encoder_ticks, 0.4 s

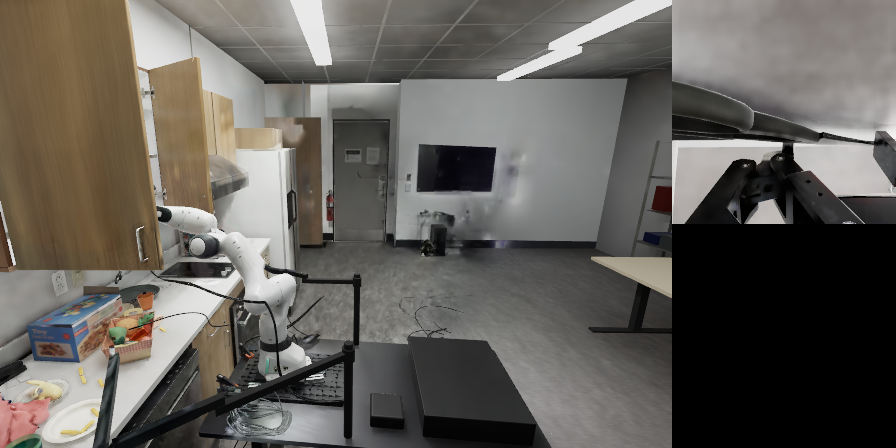R joints -23 46 20 -37 4 138 -21, 900 -194 529, 85 5 -52, -6 100 0, 61. Camera -377 1211 887, 9 -97 -23, -100 -10 0
1786,2567,2271,1622,2094,3620,1804,61

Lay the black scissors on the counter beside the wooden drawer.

1756,2500,2283,1506,2110,3666,1795,1
